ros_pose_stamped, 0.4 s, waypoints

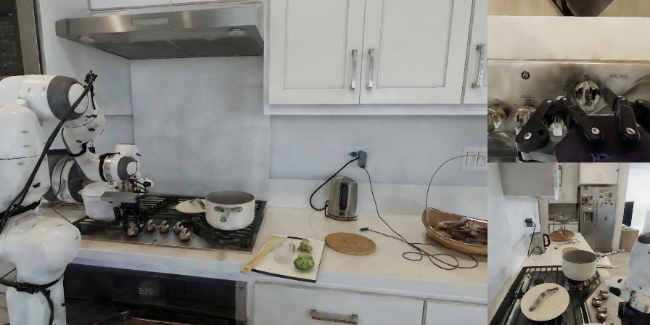R 308 375 27, 0 0 -100, -72 69 0, 58. Camera 53 -810 489, 55 82 -16, 83 -55 0
pose: {position: {x: 0.3083, y: 0.3750, z: 0.0274}, orientation: {x: -0.391, y: 0.921, z: 0.001, w: 0.001}}
gripper: {position: 0.0576}

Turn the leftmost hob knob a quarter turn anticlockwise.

pose: {position: {x: 0.3093, y: 0.3765, z: 0.0249}, orientation: {x: -0.390, y: 0.921, z: 0.000, w: -0.001}}
